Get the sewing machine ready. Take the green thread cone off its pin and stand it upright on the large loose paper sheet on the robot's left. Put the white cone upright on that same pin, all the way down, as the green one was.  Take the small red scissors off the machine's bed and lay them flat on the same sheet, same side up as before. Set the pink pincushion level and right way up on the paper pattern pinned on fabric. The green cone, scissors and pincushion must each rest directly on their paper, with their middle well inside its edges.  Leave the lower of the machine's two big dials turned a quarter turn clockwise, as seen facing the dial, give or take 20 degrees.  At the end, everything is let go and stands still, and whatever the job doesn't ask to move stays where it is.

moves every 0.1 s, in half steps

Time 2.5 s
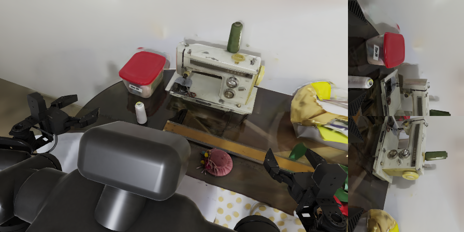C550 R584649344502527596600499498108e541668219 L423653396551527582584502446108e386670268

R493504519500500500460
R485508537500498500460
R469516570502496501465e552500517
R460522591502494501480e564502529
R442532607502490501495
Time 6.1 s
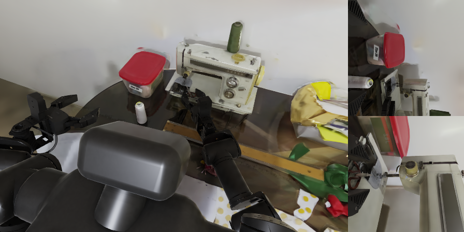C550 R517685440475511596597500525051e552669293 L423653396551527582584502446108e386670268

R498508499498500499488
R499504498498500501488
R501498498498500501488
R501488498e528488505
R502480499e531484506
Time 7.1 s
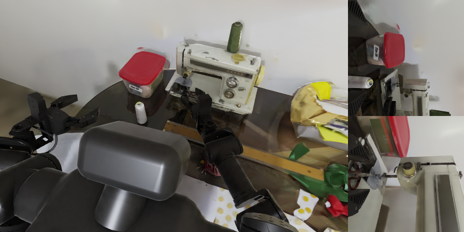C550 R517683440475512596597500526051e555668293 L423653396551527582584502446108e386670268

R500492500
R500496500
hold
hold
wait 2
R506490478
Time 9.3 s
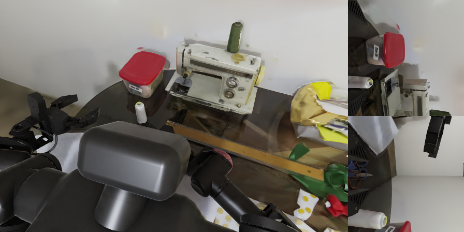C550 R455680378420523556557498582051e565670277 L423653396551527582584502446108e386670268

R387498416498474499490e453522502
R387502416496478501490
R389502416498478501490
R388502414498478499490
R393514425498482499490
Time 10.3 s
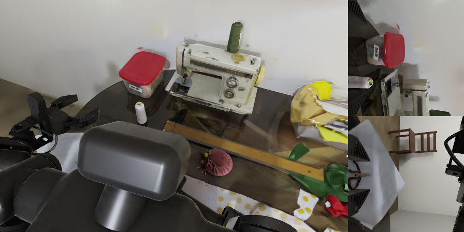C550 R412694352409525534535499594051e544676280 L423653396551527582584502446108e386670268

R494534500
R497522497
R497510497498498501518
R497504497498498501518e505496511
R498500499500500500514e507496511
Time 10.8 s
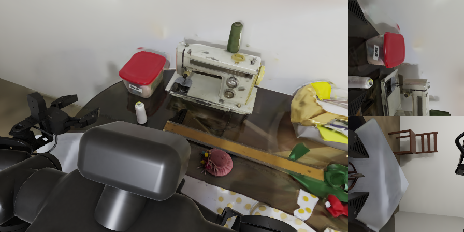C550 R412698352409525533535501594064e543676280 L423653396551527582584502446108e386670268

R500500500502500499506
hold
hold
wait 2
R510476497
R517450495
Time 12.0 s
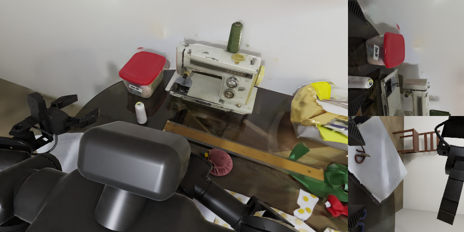C550 R437687360410530532534501594100e562670282 L423653396551527582584502446108e386670268

R634494561497502490500
R637496555497502490500
R637494548499502490500e562464484
R640498537498502486500e560464476
R643498530496502486500
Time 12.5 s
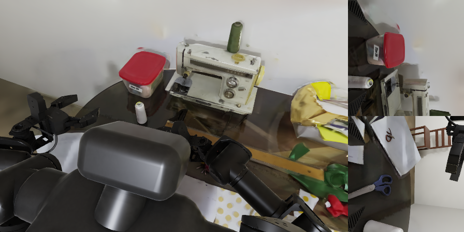C550 R471687371414540531534501594100e579660279 L423653396551527582584502446108e386670268

R642496520496502486500
R645496517498502484500
R644496503496502485500
R645498494496502485500e548450456
R642500483495502483500e545450451
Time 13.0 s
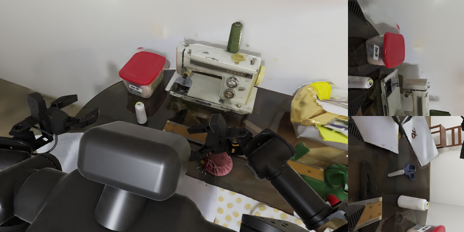C550 R507687371420552529534500594100e593646271 L423653396551527582584502446108e386670268

R640500475495502483500
R637500463495502481500
R637502455493502481500
R623502449493500481500
R615502449493502483500
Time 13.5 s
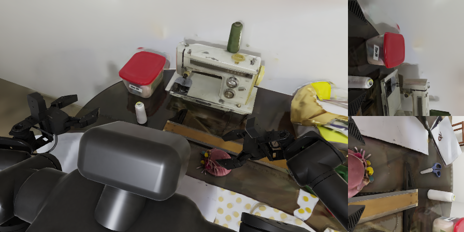C550 R540687360429566526534500594100e603629258 L423653396551527582584502446108e386670268

R584500457494502487500e516446459
R561504465495502489500e508460469
R526502481
R506500492
hold
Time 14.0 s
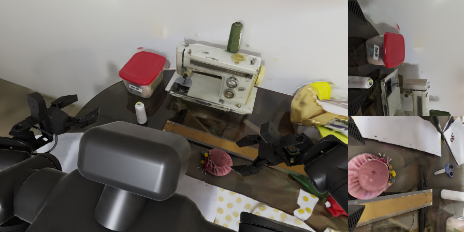C550 R551688354434571525535500594100e604622253 L423653396551527582584502446108e386670268

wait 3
R481516507
R462532514
R449540518
R451542517
R462534514
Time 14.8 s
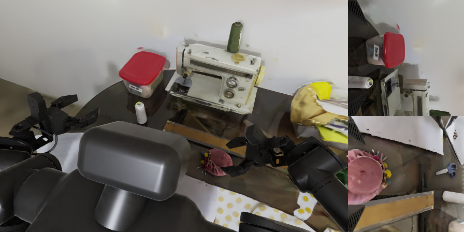C550 R542696357434571524535500594100e602631256 L423653396551527582584502446108e386670268

R470528510
R486514508502500501460
R495506503501500502460
R502502501500500500460
R500502500500500500460
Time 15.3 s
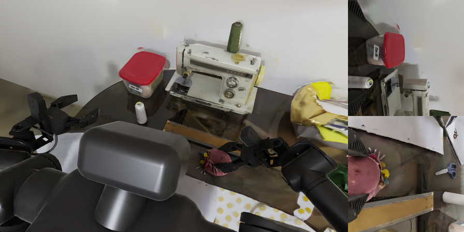C550 R539698359433570525535500594065e601634257 L423653396551527582584502446108e386670268

R500502500500500500460
R500502500500500500460
R500478500500500500460
R500454500
R468446496502498499490
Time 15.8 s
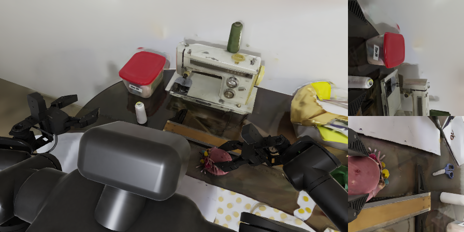C550 R537693358434571525535501594065e601633258 L423653396551527582584502446108e386670268

R435456490502496499490
R400484467502490499490
R386504454502488499490
R381500434501488502490
R385484425501488502490e487530499
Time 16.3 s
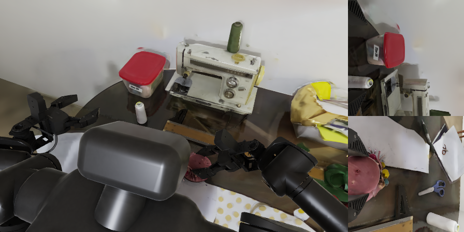C550 R514691348433571520529500596065e600636259 L423653396551527582584502446108e386670268

R392472419501488502490e486532502
R394466423501490502490
R411498437501490502490
R424530454501492502490
R455548473
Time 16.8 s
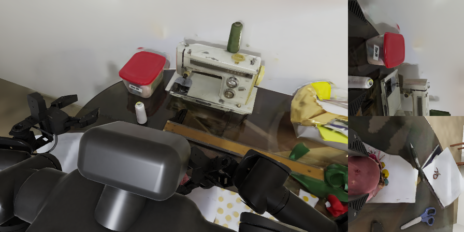C550 R492693332431570515522500598065e596644260 L423653396551527582584502446108e386670268

R477542485
R495532497
R497520497
R498508499500500500534
R498504501500500500534
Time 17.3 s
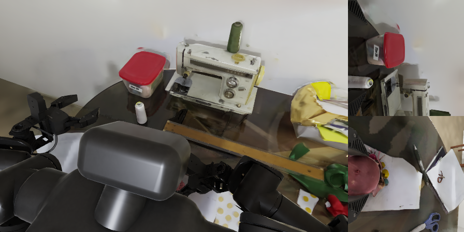C550 R491698332431571515522500598076e594646260 L423653396551527582584502446108e386670268

R500502500500500500529
R501500502500500500514
hold
hold
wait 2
R510476497
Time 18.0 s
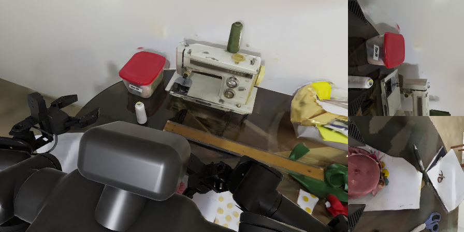C550 R491697332431571515522501598098e595645259 L423653396551527582584502446108e386670268

R521452494
R546420509508502498460
R563402518509504495460
R578432566521514484466
R583468610533522477483
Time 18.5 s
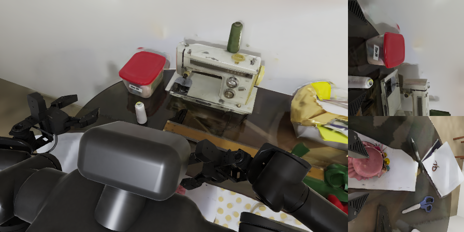C550 R505681340437573526528490596061e600636258 L423653396551527582584502446108e386670268

R579482620538526473495
R578486616538530473500
R567488604540528473500
R561490598540528473500
R552492587538526473500
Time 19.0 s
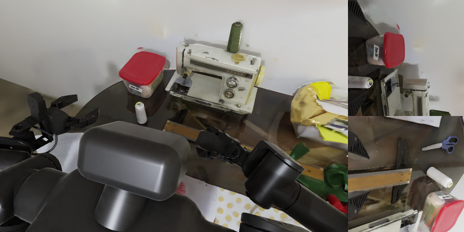C550 R526677369469568566543448574058e598639263 L423653396551527582584502446108e386670268

R549492584538528473500
R548496580536528474500
R545498577536526474500
R545498575536528472500
R542500572536528472500
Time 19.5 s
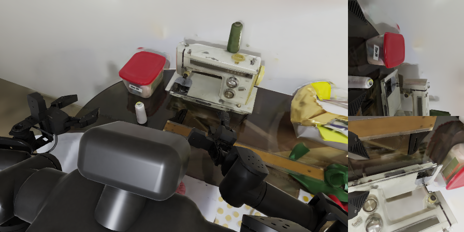C550 R541674391505542591541416536058e590649274 L423653396551527582584502446108e386670268

R537500571538526473500
R541502568538528471500e436558533
R539504562535528474500e430556531
R533510555531526477500
R528506542522518482500
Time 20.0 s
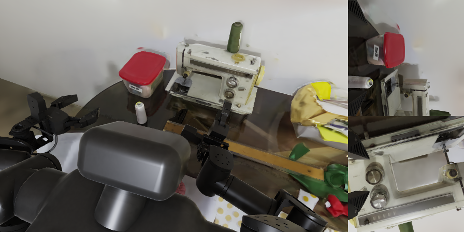C550 R551672407533506594523403498058e576661283 L423653396551527582584502446108e386670268

R518508528515514488500
R510502514509508494500
R501504504
hold
hold
R507498519
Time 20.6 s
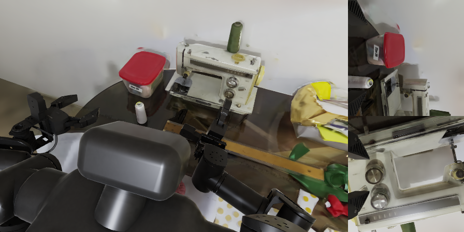C550 R553673410538500593519402492058e571663286 L423653396551527582584502446108e386670268

R515498540
R524494552
R525494555
R520496544
R517496533
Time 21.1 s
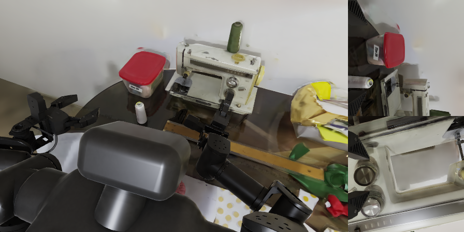C550 R557672421538500593519402492058e570661291 L423653396551527582584502446108e386670268

R514498527
R514498527
R507498517500498500460
R503498505500498500460
R502500499500500500460
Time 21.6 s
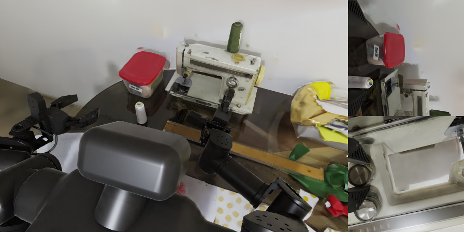C550 R559672425537500593519402492043e570660293 L423653396551527582584502446108e386670268

R502500499500500500460
R502500499500500500460
R502502499500500500460
R502500499506500513490
R502500499512500528490
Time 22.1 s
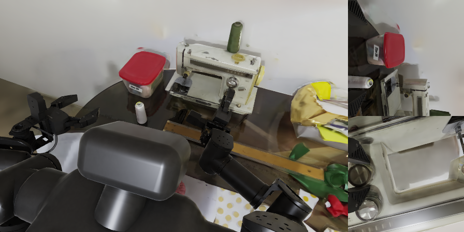C550 R559672425537499593525404490043e569661292 L423653396551527582584502446108e386670268

R502500499519502547490
R502502499522502560490
R502502499527500569490
R502502499530500575490
R502502499531500577490
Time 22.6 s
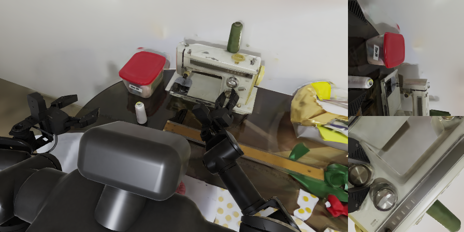C550 R559672425537499593572438470043e561669285 L423653396551527582584502446108e386670268

R502504499529500577490
R500504500528500575490
R500504500528500573490
R500504500526500566490
R500504500524500558490
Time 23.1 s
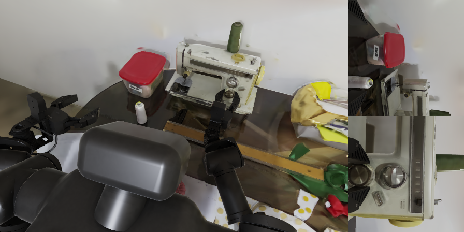C550 R560672425538499593593502462043e550675281 L423653396551527582584502446108e386670268

R498504501518500543490e491502505
R499504502510500530490e510496508
R497502503503500512518
R497504503501500502518
R496504501500500500516
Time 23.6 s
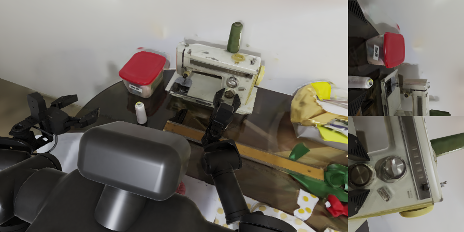C550 R560672425538500592590521463055e549675281 L423653396551527582584502446108e386670268

R498500501500500500507e516494504
Re516494504
R500496500
hold
hold
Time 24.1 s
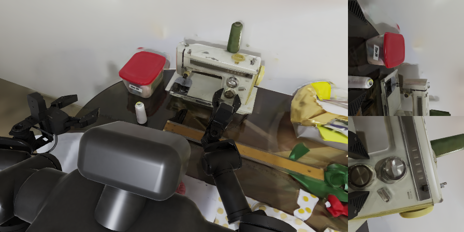C550 R559672425538500592591520463059e550674282 L423653396551527582584502446108e386670268

hold
hold
hold
hold
hold
hold
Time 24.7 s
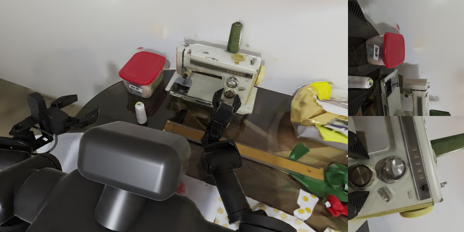C550 R559672425538500592591521463059e551674281 L423653396551527582584502446108e385670269

R491500482 L520500511500500500472
R484500463 L539500523500502500472
R471504431 L576492538501506498476
R466504410498496499500e529508422 L598490550501506498488e481514586
R477498392495486495540e561494395 L621486557503508497500e490516608
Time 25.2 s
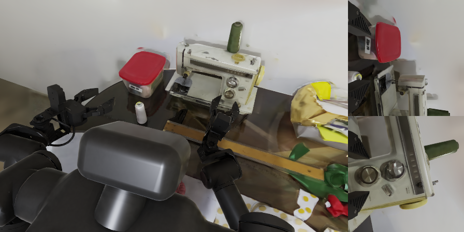C550 R554671411536500593591520465063e556674269 L438652405553526581584501445081e385673282

R494490384494478491540 L628488559501508498500
R521478385492468486540 L635478555501508498500
R540472392489462482522 L635470555501508498500
R552466399488462478510 L636464551503508497500
R546468407489464480500 L635462549503508497500
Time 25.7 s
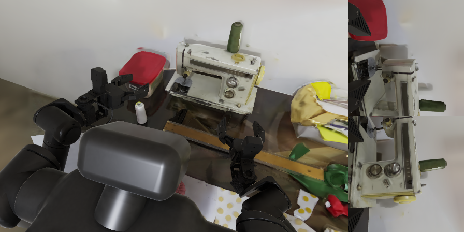C550 R561663384507504600600507493108e584655241 L470647419557524579581501441081e396677313

R537480428490472484500e577370432 L638458544501508498500
R525490448493480488500e546398457 L636454543501508498500
R515498471497492495500 L634446537501508498500
R504506491 L631446533
R499504498 L631438527502506499500e582452582
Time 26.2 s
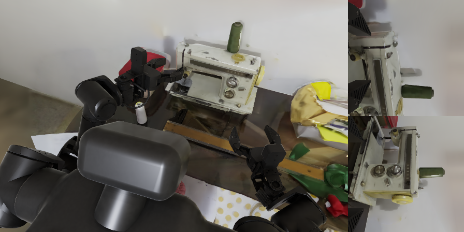C550 R565661376496508600600500504108e595636232 L503636429561523576578499437081e419671336

L630434523504506499500e572442576
L624430521504504499500
L627428512
L616426508500504500500
L605428507500504500500e560424546
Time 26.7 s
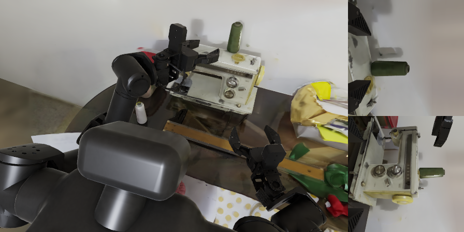C550 R565661375496508600600500504108e595636232 L534619433564522574576499435081e440657349

L576444507e531436539
L553460506502502499500
L527482501
L510494499
hold
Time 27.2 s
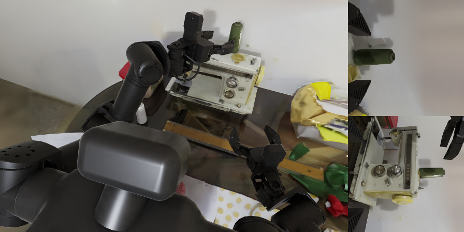C550 R565661375496508600600500504108e595636232 L543612433565521573575499434081e445647354

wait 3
L512504515
L527508530
L542518549
L551520561e505450528
L553526569e510438528
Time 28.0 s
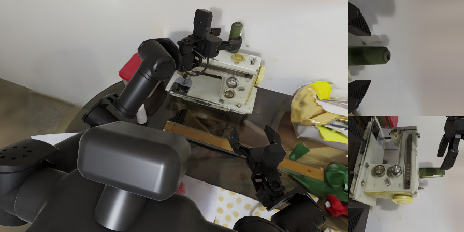C550 R565661375496508600600500504108e595636232 L552614444566520573575498433081e446641357

L550526572
L542522555
L532516541
L523510533
L520510530
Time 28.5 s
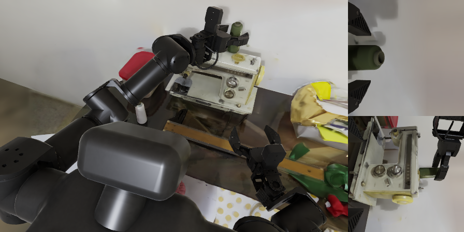C550 R565661375496508600600500504108e595636232 L562618456565521573575498433081e450627361

L511506518501498504460
L500504508501498504460
L498500501500500500460
L498502501500500500460
L498502501500500500460
